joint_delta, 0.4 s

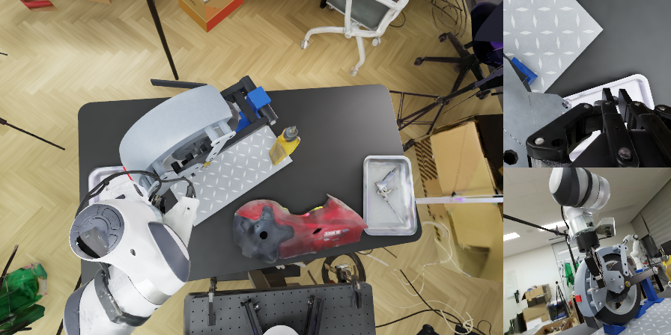R joints 29 9 4 -128 2 137 -37, 448 298 225, -1 0 -100, -93 36 1, 13. Camera 461 135 904, 15 -15 -98, -13 -98 13

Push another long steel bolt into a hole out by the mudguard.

R479441456423515527656488
